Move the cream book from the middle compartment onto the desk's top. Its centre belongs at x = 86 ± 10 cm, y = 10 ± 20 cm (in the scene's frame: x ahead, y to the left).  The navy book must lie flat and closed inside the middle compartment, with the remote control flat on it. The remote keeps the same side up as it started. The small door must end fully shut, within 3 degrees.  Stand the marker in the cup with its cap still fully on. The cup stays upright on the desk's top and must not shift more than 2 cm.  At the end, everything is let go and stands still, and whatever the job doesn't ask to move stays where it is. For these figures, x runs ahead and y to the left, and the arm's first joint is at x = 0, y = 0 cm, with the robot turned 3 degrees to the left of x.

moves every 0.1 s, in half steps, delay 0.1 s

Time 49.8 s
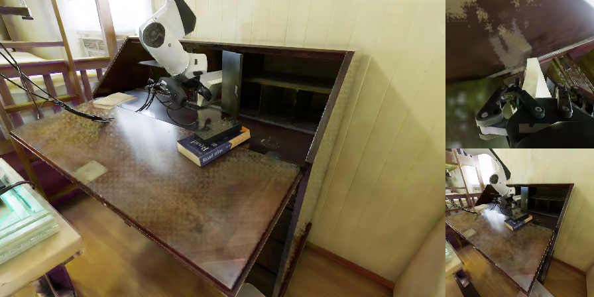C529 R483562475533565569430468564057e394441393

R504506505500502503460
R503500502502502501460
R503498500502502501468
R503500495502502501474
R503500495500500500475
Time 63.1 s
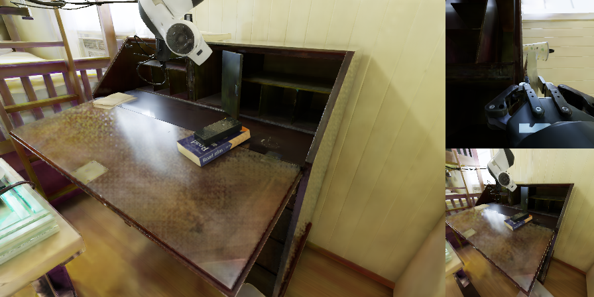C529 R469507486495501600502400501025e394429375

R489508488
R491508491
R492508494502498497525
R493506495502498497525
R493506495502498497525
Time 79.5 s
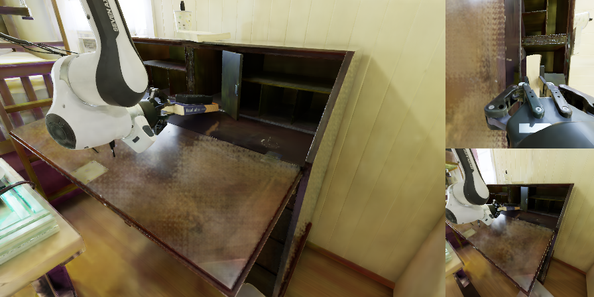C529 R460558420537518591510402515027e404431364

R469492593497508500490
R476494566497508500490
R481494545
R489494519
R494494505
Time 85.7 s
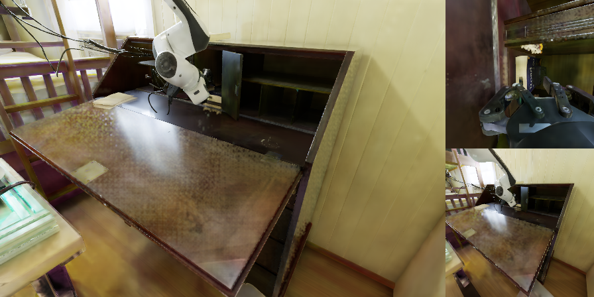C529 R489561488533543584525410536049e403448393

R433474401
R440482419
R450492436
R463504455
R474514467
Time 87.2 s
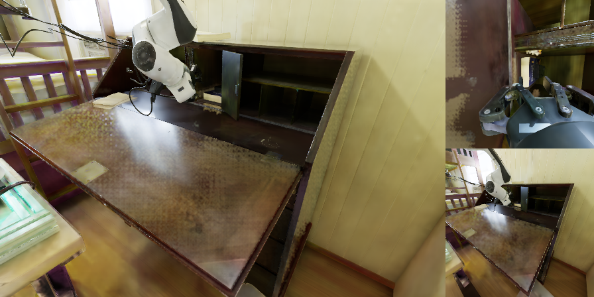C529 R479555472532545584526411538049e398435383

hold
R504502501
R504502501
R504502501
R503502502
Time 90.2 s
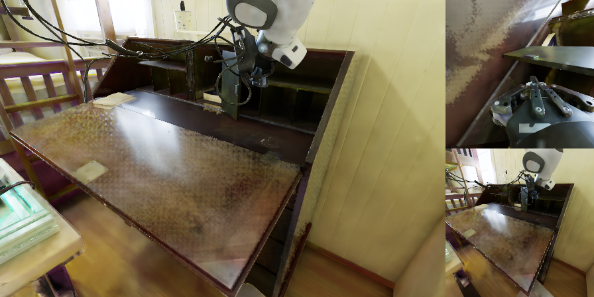C529 R525542438485574566483432572000e423456373

R449496506498506503500
R433492487500510503500
R418486477503514502500
R394482477507516500500
R375478483510520500500
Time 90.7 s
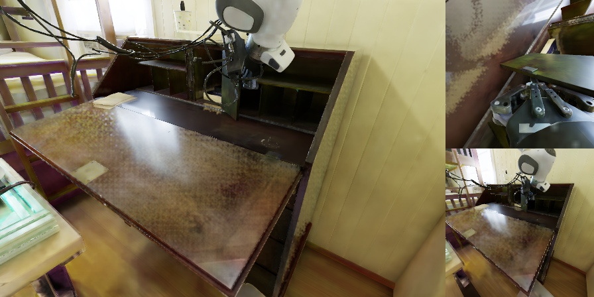C529 R518545439485574565486433573000e419450375

R359478496513522499500
R350478505514522500500
R350480519516522499500
R353480529516524499500
R362482543514524498500
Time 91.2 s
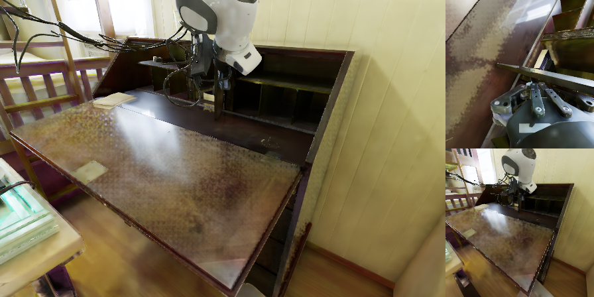C529 R498544441492570571494428570000e406435373

R369482550513524499500
R383482562511524498500
R395482570511524498500
R414484581511522498500
R427486586510522500500
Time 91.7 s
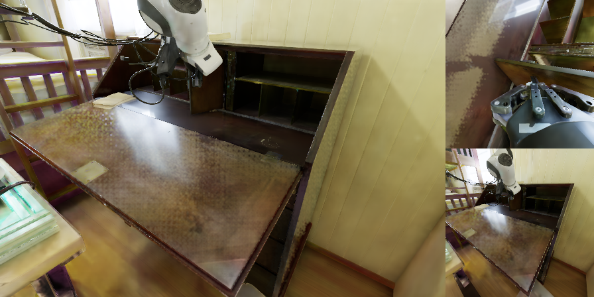C529 R479543454501565576502424565000e394427372

R450488592508522499500
R467492596508524499500
R487492596510524497500
R507496598510522497500
R523502582507520497500
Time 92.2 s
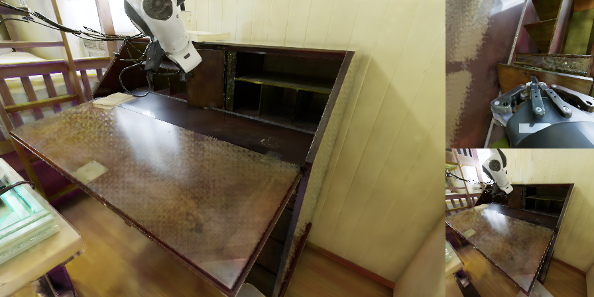C529 R470541473510560580509420559000e390427377

R529506570505518496500
R533508557504514498500
R533506550502512497500
R529504542501512498500
R527504538501512498500
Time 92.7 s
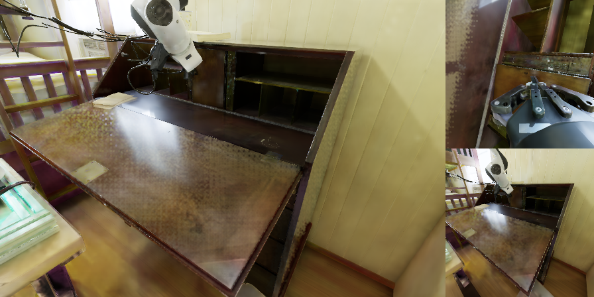C529 R473542485515557581511418556000e391431383

R518502527502510501500
R512502518502510501500
R508502510502510501500
R505500506500510503500
R504500505500508500500
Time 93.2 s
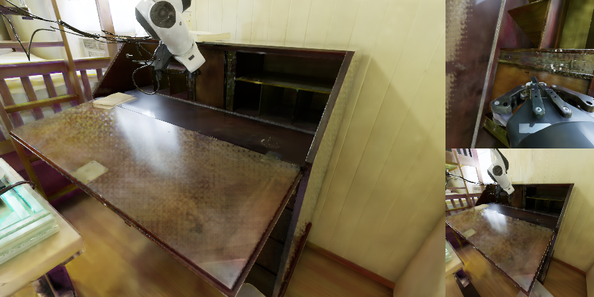C529 R475542488517556581512417555000e393434385

R504500505500508500500
R504498505500506500500
R504498505
R504498505
R504496505
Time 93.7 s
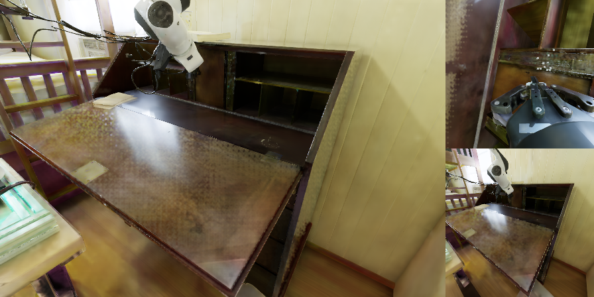C529 R475542488519557580514418555000e392434386

R504496505
R504496505
R504496505
R504496505
R504496505
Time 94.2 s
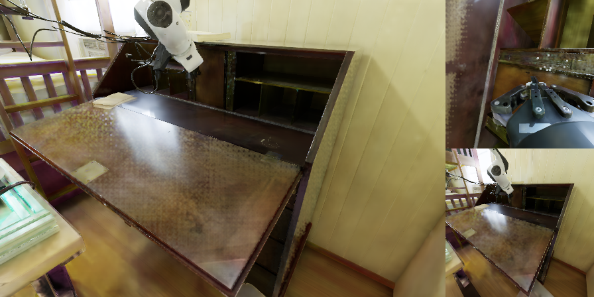C529 R475542488519557580514418555000e392434386

R504496505
R498486486
R490478466
R480458435502500501523
R469440402502500501523
R452424371502498501540
R437414350502496501540
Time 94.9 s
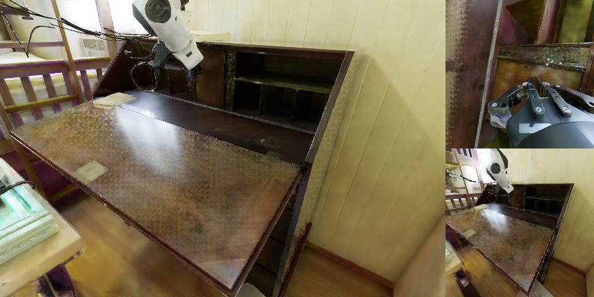C529 R477538483522556580515417555017e390431382

R430420356500494503540
R426430369500492503540
R428450398499490504540
R432468420501490506540
R440486446500490507530
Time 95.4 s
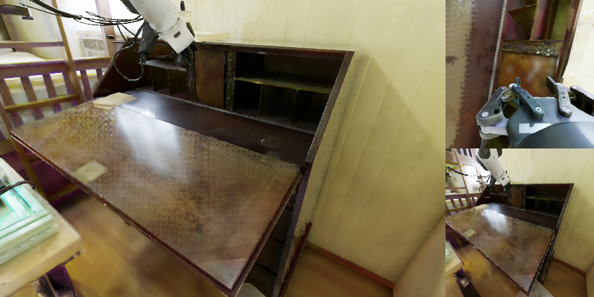C529 R474525464525556579513417554064e381420367

R449498462501490508521
R456504472500492507511
R462506474500492507500
R466506476500492507500
R467504477500492507500
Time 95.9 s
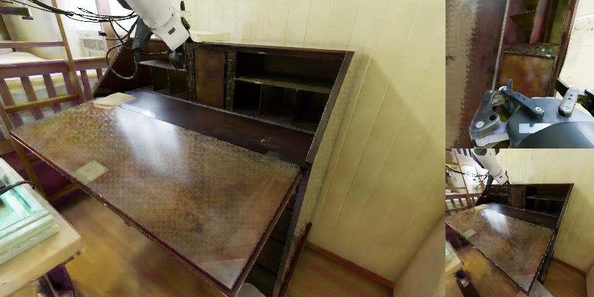C529 R471523461523556580513417554090e379418363

R471502479500494507500
R477500484
R485498490
R492500497
hold
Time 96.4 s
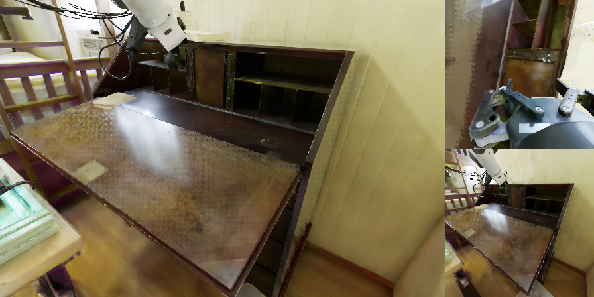C529 R467523458519556580514417555090e377417360

R502502504
R504504505
R505502503
R505502503
R508502503
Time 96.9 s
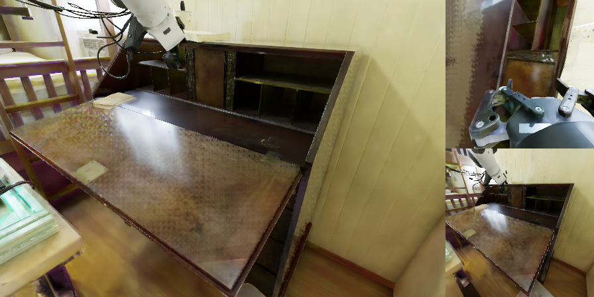C529 R466523458519556580514417555090e377417360

R508502503
R507502505
R505502503
R505502503
R505502503
R505504503
R504504501
R504502501
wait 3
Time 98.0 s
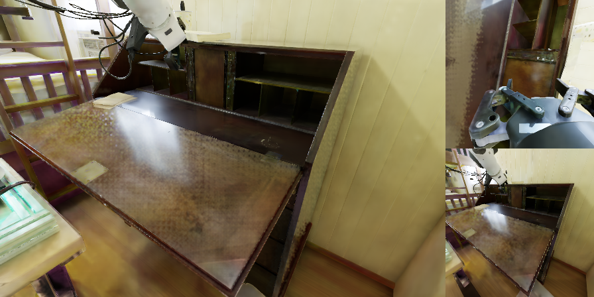C529 R467524458519556580514417555090e377417361

hold
hold
hold
hold
hold
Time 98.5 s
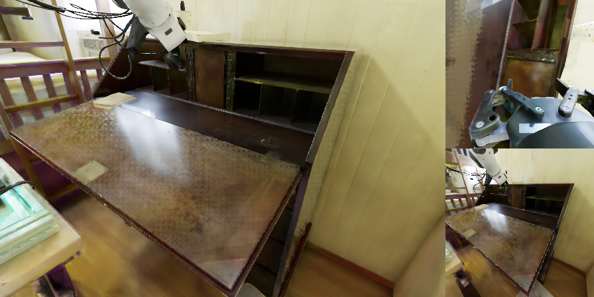C529 R467524458519556580514417555090e377417361

hold
hold
hold
hold
hold
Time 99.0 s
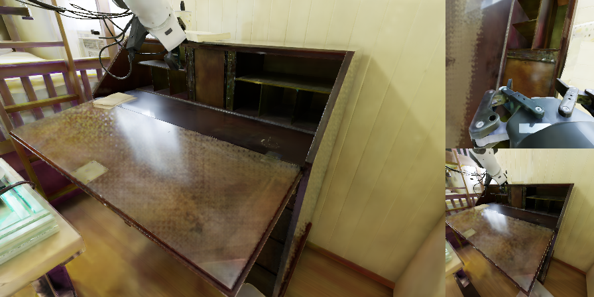C529 R467524458519556580514417555090e377417361

done
